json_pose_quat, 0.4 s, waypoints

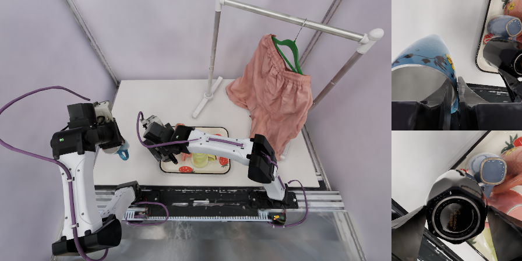R 198 175 156, 44 44 -79, 70 -72 -1, 78. L 180 324 261, 56 -2 -83, 17 -98 13, 6. Camera -112 16 856, 49 3 -87, 1 -100 -3
{"right": {"position": [0.198, 0.175, 0.156], "rotation": [0.129, -0.877, -0.352, -0.301], "gripper": 0.078}, "left": {"position": [0.180, 0.324, 0.261], "rotation": [0.040, 0.951, 0.101, 0.289], "gripper": 0.006}}

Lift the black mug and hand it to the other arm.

{"right": {"position": [0.193, 0.156, 0.246], "rotation": [0.148, -0.880, -0.330, -0.306], "gripper": 0.037}, "left": {"position": [0.180, 0.324, 0.260], "rotation": [0.040, 0.951, 0.101, 0.290], "gripper": 0.000}}
